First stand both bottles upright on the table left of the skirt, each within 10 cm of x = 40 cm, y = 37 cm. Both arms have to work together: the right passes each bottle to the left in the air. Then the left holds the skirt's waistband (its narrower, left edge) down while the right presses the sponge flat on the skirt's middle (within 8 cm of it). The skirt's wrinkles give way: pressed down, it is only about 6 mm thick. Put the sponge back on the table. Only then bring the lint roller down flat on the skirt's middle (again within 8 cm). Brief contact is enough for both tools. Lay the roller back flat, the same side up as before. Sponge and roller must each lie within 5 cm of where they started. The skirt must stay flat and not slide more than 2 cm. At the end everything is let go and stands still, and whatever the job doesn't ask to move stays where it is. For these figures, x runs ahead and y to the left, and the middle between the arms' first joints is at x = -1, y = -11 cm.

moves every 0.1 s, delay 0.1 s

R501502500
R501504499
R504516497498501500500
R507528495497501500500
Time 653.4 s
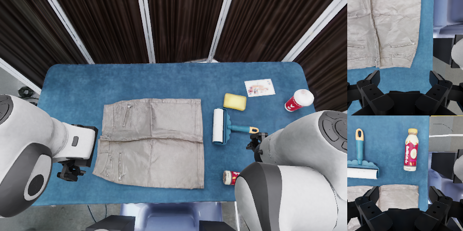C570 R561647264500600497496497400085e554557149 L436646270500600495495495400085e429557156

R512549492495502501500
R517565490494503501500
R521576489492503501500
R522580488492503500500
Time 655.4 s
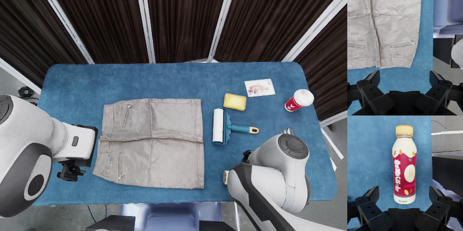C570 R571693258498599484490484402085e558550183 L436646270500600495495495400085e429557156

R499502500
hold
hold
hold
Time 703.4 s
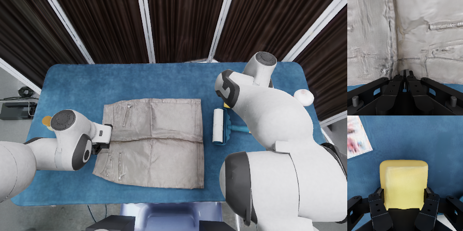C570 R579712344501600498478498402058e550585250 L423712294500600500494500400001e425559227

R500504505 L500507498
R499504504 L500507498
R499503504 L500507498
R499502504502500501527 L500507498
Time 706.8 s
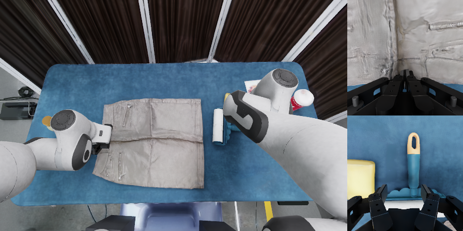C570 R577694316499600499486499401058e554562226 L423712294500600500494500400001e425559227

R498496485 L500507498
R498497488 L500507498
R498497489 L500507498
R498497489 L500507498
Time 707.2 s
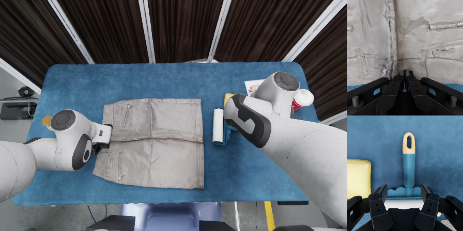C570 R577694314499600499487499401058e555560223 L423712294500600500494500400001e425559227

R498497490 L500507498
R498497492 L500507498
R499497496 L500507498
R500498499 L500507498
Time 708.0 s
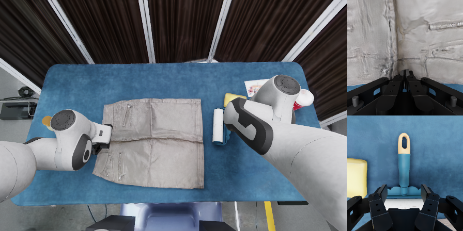C570 R576693311499600500488500401058e555559221 L423712294500600500494500400001e425559227

R500502501 L500507498
R500502501 L500507498
R500502501 L500507498
R500502501 L500507498
R500501501 L500507498
R500502501 L500507498
R500501501 L500507498
R500501501 L500507498
R500501501 L500507498
R500501501 L500507498
R500501501 L500507498
R501501501 L500507498
R501505501 L500507498
R501509501 L500507498
R501525501 L500507498
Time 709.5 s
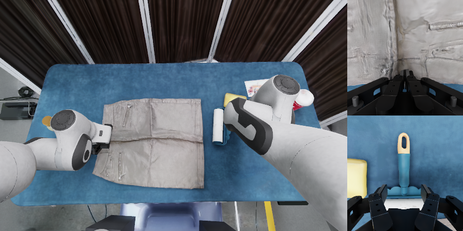C570 R576693311500600499488499401058e555559221 L423712294500600500494500400001e425559227

R501539502 L500507498
R501550501500499500500 L500507498
R502556501 L500507498
R503547501 L500507498
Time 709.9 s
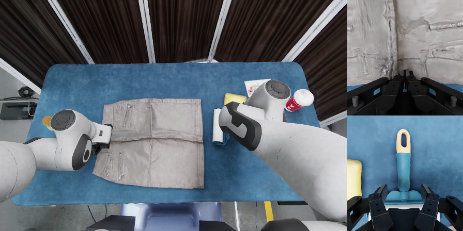C570 R575702311501600499488499401058e553562226 L423712294500600500494500400001e425559227

R504535502 L500507498
R504518505 L500507498
R503506507502500503500 L500507498
R503499508502500503500 L500507498
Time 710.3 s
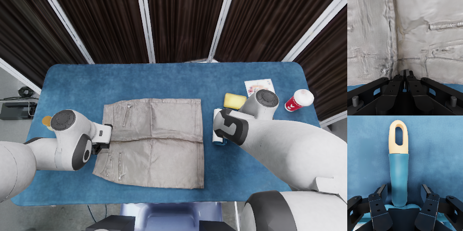C570 R575713310502600498488498401058e552567234 L423712294500600500494500400001e425559227

R503498507502499503500 L500507498
R502498506502499503500 L500507498
R502499505502499503500 L500507498
R502499504501499502460 L500507498
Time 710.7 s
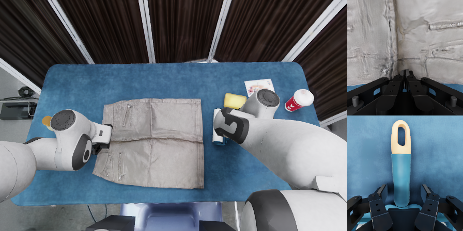C570 R576713311501600499488499401058e552568234 L423712294500600500494500400001e425559227

R502499503501500501460 L500507498
R500500502500500501460 L500507498
R499501501500500500460 L500507498
R499501500500500500473 L500507498
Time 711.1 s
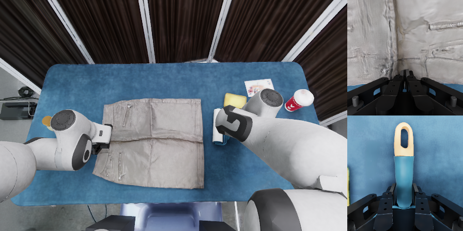C570 R576713312500600500488500401026e553568234 L423712294500600500494500400001e425559227

R499501500500500500474 L500507498
R499501500500500500474 L500507498
L500507498
L500507498
L500507498
L500507498
L500507498
L500507498
L500507498
L500507498
R499498500 L500507498
R499496499 L500507498
R500480499 L500507498
R500464499 L500507498
R497452499 L500507498
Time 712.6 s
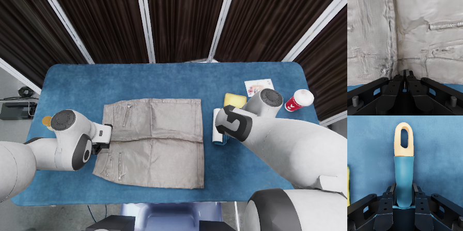C570 R576713312500600500488500401026e553567234 L423712294500600500494500400001e425559227

R494444496 L500507498
R476451490 L500507498
R461463485 L500507498
R442477478 L500507498
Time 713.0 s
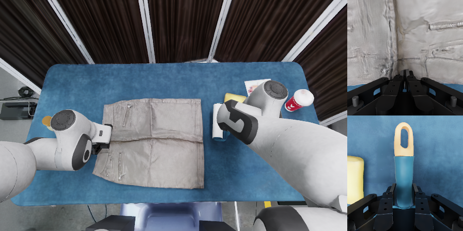C570 R573702314499600501489501401026e553563228 L423712294500600500494500400001e425559227

R429486473498501498490 L500507498
R423489471498501497490 L500507498
R422488473 L500507498
R425487475 L500507498
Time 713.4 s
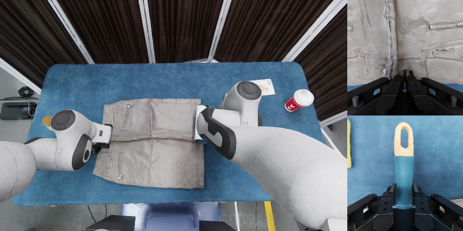C570 R551701310500600499489499401026e548561224 L423712294500600500494500400001e425559227

R428486476 L500507498
R431486477 L500507498
R432486478501501497490 L500507498
R432486479501501497490 L500507498
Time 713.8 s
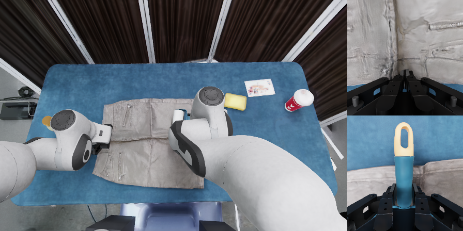C570 R525701305500600498489498401026e541560221 L423712294500600500494500400001e425559227

R432485481501501497490 L500507498
R433486484501501497490 L500507498
R436488487501501497490 L500507498
R451501491501501496490 L500507498
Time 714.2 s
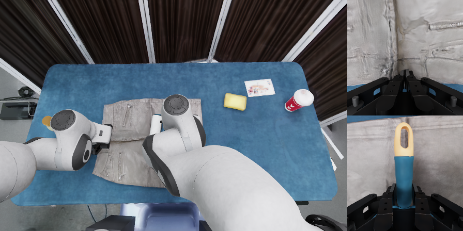C570 R501700298500600499489499401026e536561219 L423712294500600500494500400001e425559227

R465514496501501496490 L500507498
R485524500500501495490 L500507498
R497529505501501496490 L500507498
R504523508502501496490 L500507498
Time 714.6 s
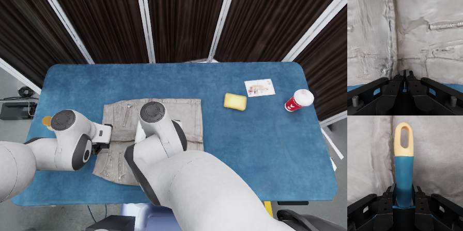C570 R488704294501600498490498401026e530563219 L423712294500600500494500400001e425559227

R505516509502501497490 L500507498
R504508508502501498490 L500507498
R503503508502501498490 L500507498
R503501507 L500507498
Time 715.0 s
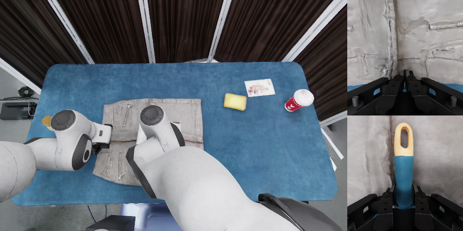C570 R488711295502600498490498401026e527567223 L423712294500600500494500400001e425559227

R504503506 L500507498
R504506505 L500507498
R504508505 L500507498
R505508505 L500507498
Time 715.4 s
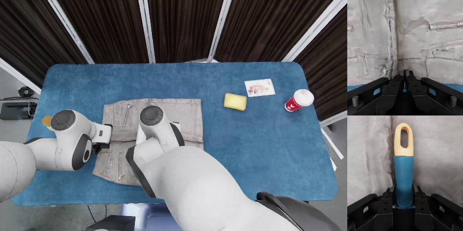C570 R488711295502600498490498401026e527567224 L423712294500600500494500400001e425559227

R505508505 L500507498
R505508505 L500507498
R505508505 L500507498
R505508505 L500507498
R505508505 L500507498
R505508505 L500507498
R505508505 L500507498
R505508505 L500507498
R505508505 L500507498
R505502505 L500507498
R505497505 L500507498
R505479505 L500507498
R505462504 L500507498
R511454504 L500507498
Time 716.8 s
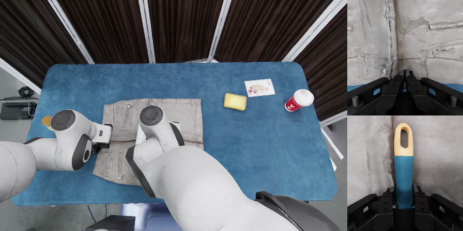C570 R488711296502600498490499400026e527567223 L423712294500600500494500400001e425559227

R519448503501502498490 L500507498
R540456504501502498490 L500503498
R559467505501502497490 L500500498
R578479505 L500486498
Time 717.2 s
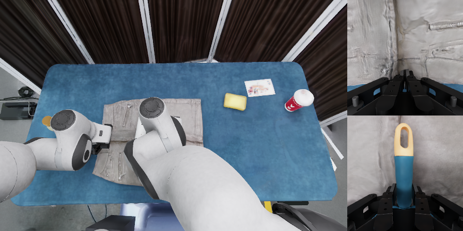C570 R490702299501600499489499401026e531563221 L423712294500600500494500400001e425559226

R589486504 L500472498
R592487503 L500455498
R590486503 L500440496
R586485503 L505432490
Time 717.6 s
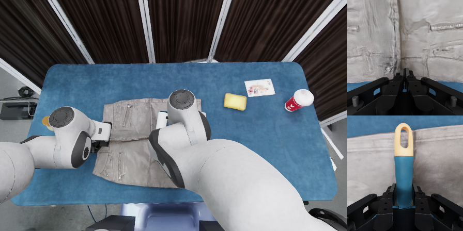C570 R513701303503600497487498401026e538561221 L423708295500600499495499400001e426557223

R584485503 L510430484
R582485503 L521440475501498500540
R581486503 L531451467501499499540
R581486503 L539468460500499499540
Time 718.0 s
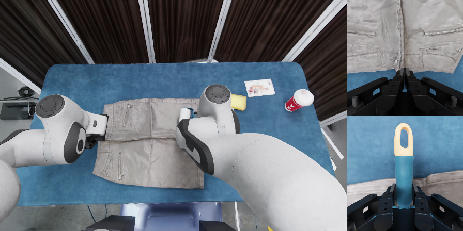C570 R538701307503600498487498401026e545560222 L426691296499600500496500400009e431552208

R580487503 L543481457500499499540
R576489504 L544489456500498499540
R572491506 L545494456500497500540
R556502507 L545495456500496500536
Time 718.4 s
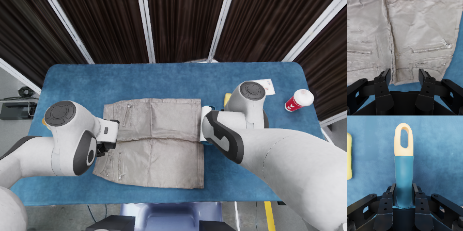C570 R563700310504600498488499401026e551560223 L439685288500600500493500400055e436550196

R542515507 L545495456500496500525
R525526506 L541494458500496500513
R513533505 L537494460500496500500
R505529504 L528494465500496500500
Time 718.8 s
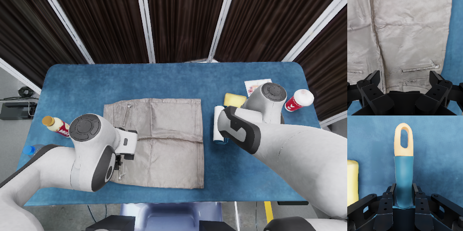C570 R575704311503600499488500401026e555562227 L454686280500600500493500400085e439550189

R502522504 L520494470500496500500
R503512504 L510495476500496500500
R505505505 L504495480500496500500
R506501504 L499496484500495499500
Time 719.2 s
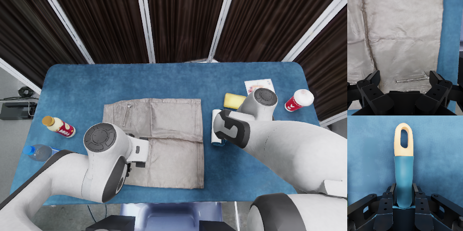C570 R575712311504600498488499401026e554567233 L462685275499600500493500400085e440550185

R506500504 L497496485500495499500
R506500503 L496496486500496500500
R505500503 L496496486500496500500
R505500503501500500532 L496496486500496500500
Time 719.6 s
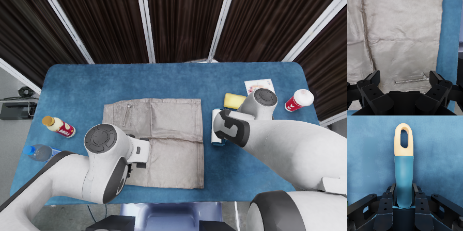C570 R575713311503600498488499401026e554567234 L462685274500600500494500400085e440550184

R505499503501500500532 L497495488501497500500
R505499503501500500532 L498495493
R505499502500500500524 L499495497
R503499501500500500511 L500496500
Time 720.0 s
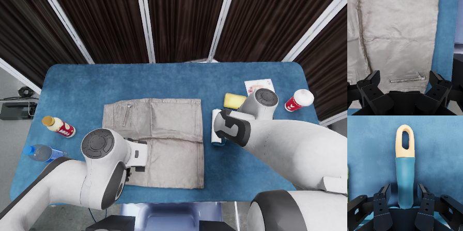C570 R576713312503600499488500401053e554567234 L461685271500600499497499400085e440551180

hold
L501501502
L501502501
L502503501
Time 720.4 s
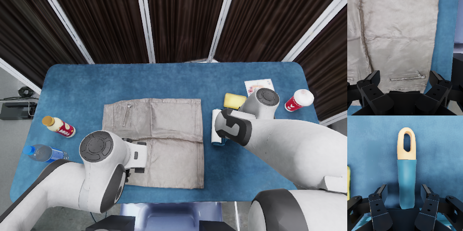C570 R576713312503600499488500401058e554567234 L461683271499600501497501400085e440551177

L502503501
L501503501
L501503501
L501503501
L501503501
L501502502
L501501502
R500498498 L501500503
R500496498 L501499504
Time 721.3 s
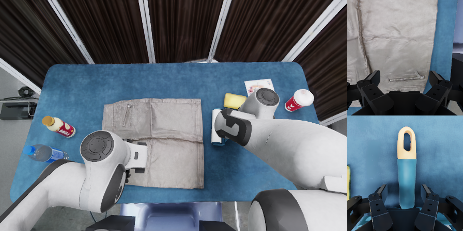C570 R576713312503600499488500401058e554567234 L461684270499600500497500400085e440551178

R500478498 L501499504
R500460498 L501499503
R500436498 L500500502
R499417497
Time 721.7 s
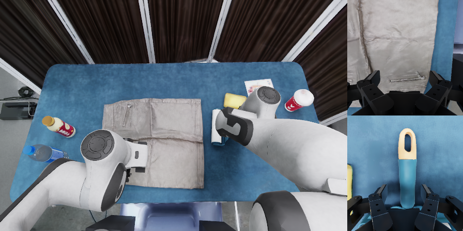C570 R577710312503600499489499401058e555566232 L462684271500600500497500400085e440551179

R497414495501501499527
R495418493501501499527
R495441491501501499527
R496463491500501499514
